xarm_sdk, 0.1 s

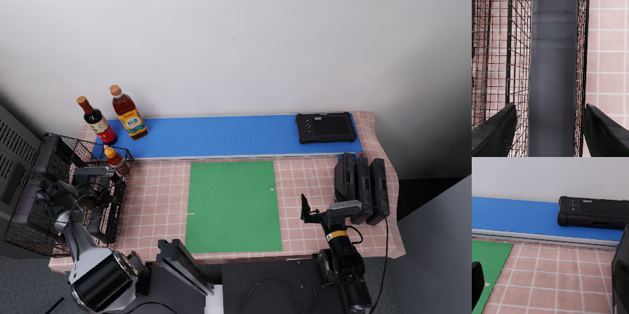R 183 -280 164, 96 7 -25, 8 -100 3, 100. L 208 403 174, 35 7 -94, -2 -100 -8, 52. Camera -140 -20 965, 51 -1 -86, -5 -100 -2
right.set_servo_cartesian([183.1, -279.6, 164.4, 172.2, -75.2, 12.2])
right.set_gripper_position(850)
left.set_servo_cartesian([207.6, 402.8, 173.8, -175.4, -20.3, -2.5])
left.set_gripper_position(440)

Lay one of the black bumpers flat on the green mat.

right.set_servo_cartesian([183.1, -279.6, 164.5, 172.1, -75.2, 12.3])
left.set_servo_cartesian([211.4, 404.7, 170.9, -175.0, -20.5, -2.6])
left.set_gripper_position(442)
